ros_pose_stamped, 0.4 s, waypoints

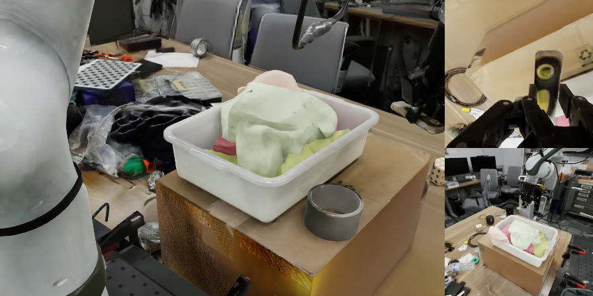R 604 -156 409, 12 23 -97, -89 46 0, 26. Camera -128 -355 727, 65 58 -49, 66 -75 0
pose: {position: {x: 0.6037, y: -0.1562, z: 0.4092}, orientation: {x: -0.516, y: 0.847, z: 0.068, w: 0.109}}
gripper: {position: 0.0262}

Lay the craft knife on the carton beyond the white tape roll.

pose: {position: {x: 0.6118, y: -0.1359, z: 0.3338}, orientation: {x: -0.516, y: 0.847, z: 0.068, w: 0.110}}
gripper: {position: 0.0003}
